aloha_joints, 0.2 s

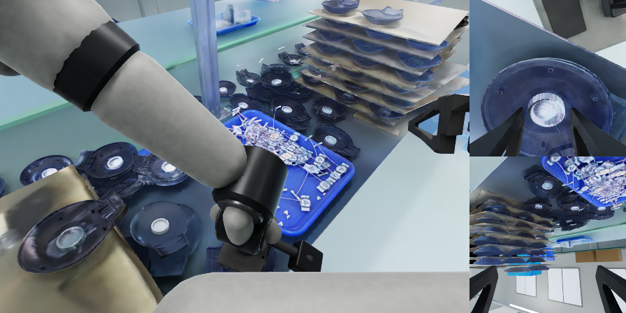R joints 51 72 126 -142 7 -67 -67, 324 -243 262, 77 4 -63, -3 100 4, 89. L joints -108 27 -115 -134 53 44 -13, 225 35 31, 0 0 -100, -92 39 0, 42. Torso joints 480. Base. Camera 64 60 466, 70 -1 -72, 0 -100 0
[-1.884, 0.472, -2.001, -2.346, 0.931, 0.769, -0.235, 0.47, 0.892, 1.259, 2.191, -2.480, 0.116, -1.163, -1.173, 0.99, 0.480, 0.000, 0.000, 0.000]

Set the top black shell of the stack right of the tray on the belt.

[-1.884, 0.470, -2.001, -2.346, 0.931, 0.769, -0.235, 0.48, 0.892, 1.259, 2.191, -2.480, 0.116, -1.163, -1.173, 0.99, 0.480, 0.000, 0.000, 0.000]
